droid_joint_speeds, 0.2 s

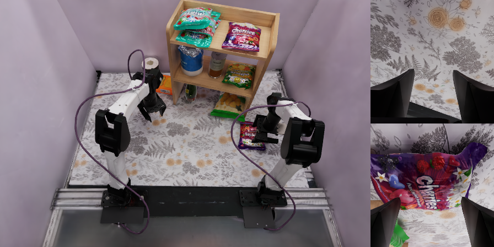R joints -9 101 66 -59 -1 94, 298 -316 45, -5 1 -100, -97 23 5, 89. L joints -19 114 103 -74 -8 -54, 360 179 120, 13 11 -99, 57 -82 -2, 58. Camera -177 21 951, 51 1 -86, 0 -100 -2

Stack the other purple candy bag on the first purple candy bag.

[0.02, 0.03, -0.15, 0.22, -0.01, 0.03, 0.00, 0.01, -0.02, -0.08, 0.10, 0.07, 0.33, 0.36]
